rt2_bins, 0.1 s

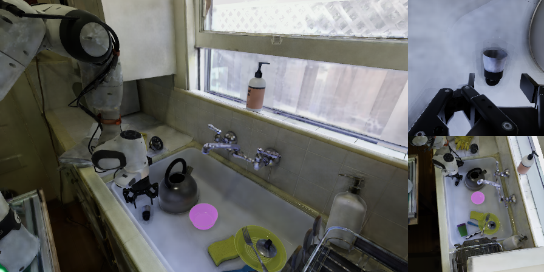R 389 100 -107, 1 2 -100, 91 -41 0, 65. Camera 173 -534 559, 58 67 -47, 76 -65 1

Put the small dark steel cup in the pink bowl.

0 129 129 119 128 128 128 68
